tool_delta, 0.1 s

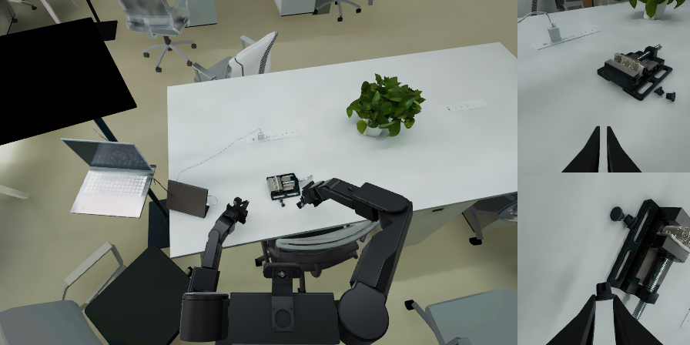R 198 1176 625, -36 89 29, -55 -45 70, 16. L -73 1179 598, 53 30 79, 83 0 -55, 6. Camera 1257, -1 84 55, 100 1 0

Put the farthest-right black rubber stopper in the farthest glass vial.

R510529510498496482496 L500500500500500500501
